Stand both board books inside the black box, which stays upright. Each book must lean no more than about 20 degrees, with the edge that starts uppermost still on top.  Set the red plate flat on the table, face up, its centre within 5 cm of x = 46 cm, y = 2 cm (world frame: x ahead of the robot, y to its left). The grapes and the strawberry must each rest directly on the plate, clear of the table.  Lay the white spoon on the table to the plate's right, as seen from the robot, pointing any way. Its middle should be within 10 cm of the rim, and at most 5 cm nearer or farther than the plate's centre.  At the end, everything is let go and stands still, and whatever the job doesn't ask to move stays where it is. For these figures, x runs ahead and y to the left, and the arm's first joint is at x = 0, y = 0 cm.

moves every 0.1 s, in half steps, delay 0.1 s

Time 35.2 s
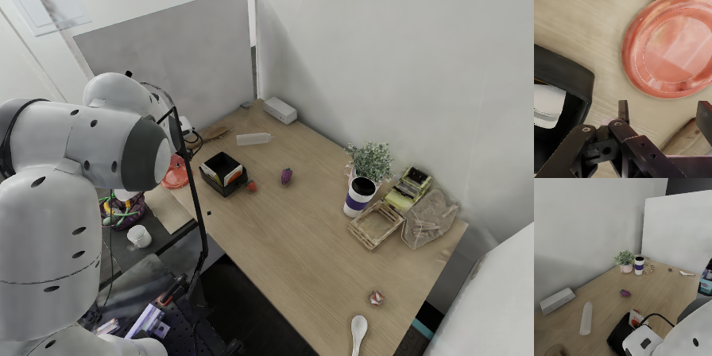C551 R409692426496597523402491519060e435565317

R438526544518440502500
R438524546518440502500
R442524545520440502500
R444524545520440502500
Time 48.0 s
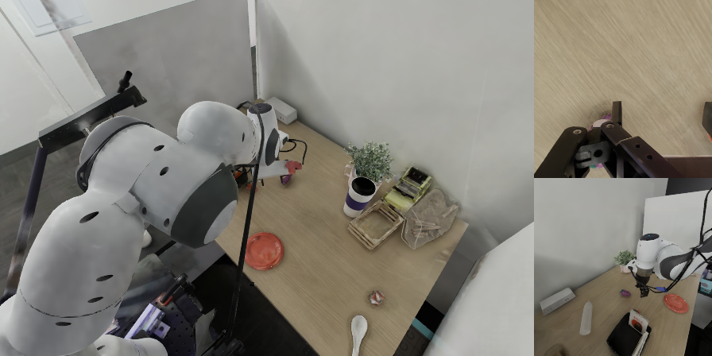C551 R506695402512599499401512496070e463570305

R549510580499548492500
R547512580499544494500
R547514576499530494500
R547516570498518496500
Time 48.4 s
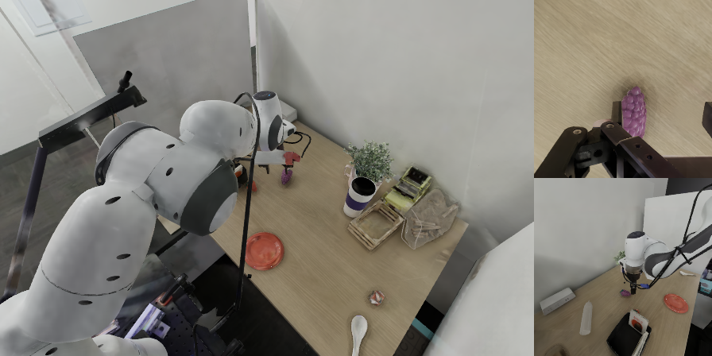C551 R511693412515599497403515519070e462577312

R542518560498510496500
R535520549498508498500
R529530535498508498500
R524536524496508496500
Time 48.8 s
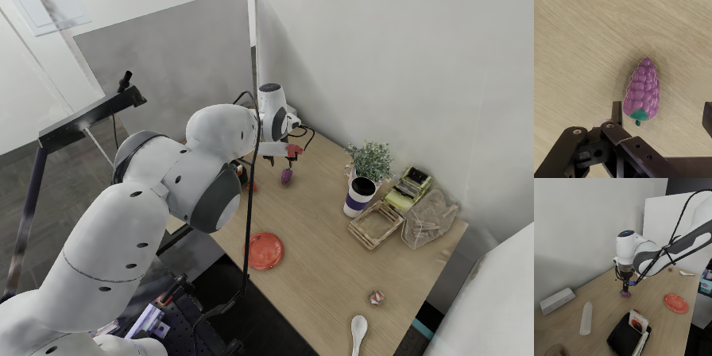C551 R515692419515599497404515524070e462586317

R522540518496508496500
R517540514496508496500
R515536513498506496500
R515534511498506496500
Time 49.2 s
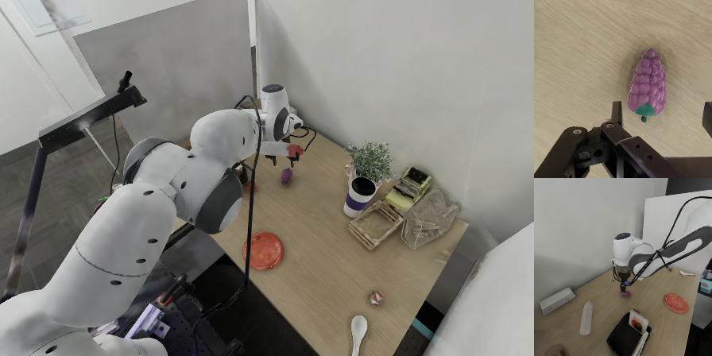C551 R517696421515599496405515527070e462591319

R515532509496506496500
R512528505496506496500
R510524503496504496500
R508520503
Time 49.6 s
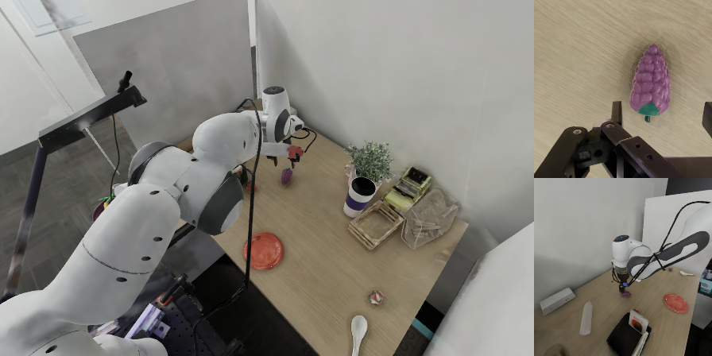C551 R518698422515599496406515530070e462594320

R506516501
R506516499
R504514500
R502512500
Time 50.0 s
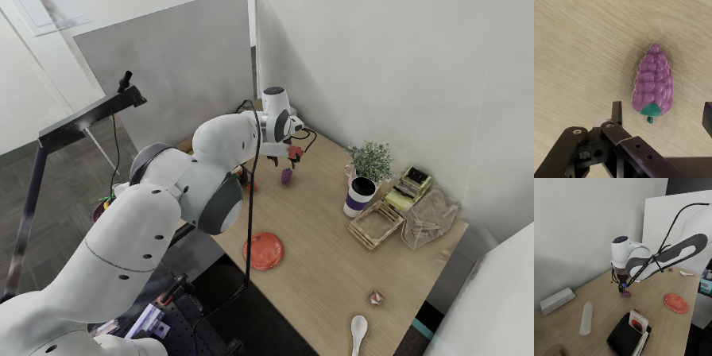C551 R518699422516599495406517530070e461596321

R502506500
hold
hold
hold
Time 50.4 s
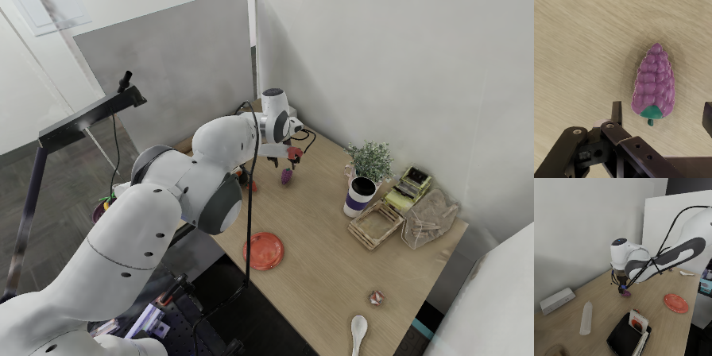C551 R519700423517598494406518530070e461598322

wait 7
R500518498500498500500
R502534498500496500500
R506554497
R510570499502494500500
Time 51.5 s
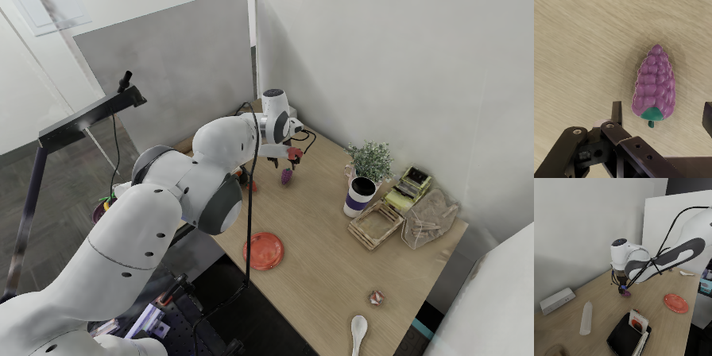C551 R518703422516598493406517530070e461599322

R516574505504494500500
R521574510506494497500
R520552516506494497500
R518532518506494497500
